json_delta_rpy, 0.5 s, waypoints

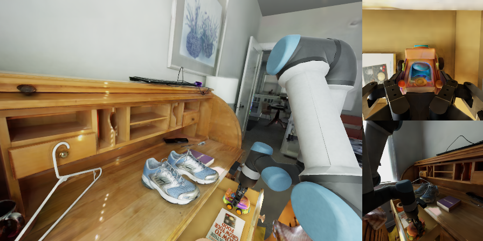R 341 -202 61, 17 0 -98, 0 -100 0, 69. Camera 258 460 571, 55 -80 -24, -81 -58 10

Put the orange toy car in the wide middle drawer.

{"arm": {"position": {"x": 0.6, "y": -1.0, "z": -9.6}, "rotation": {"roll": -0.1, "pitch": -0.1, "yaw": 0.0}, "grip": 0.98}}
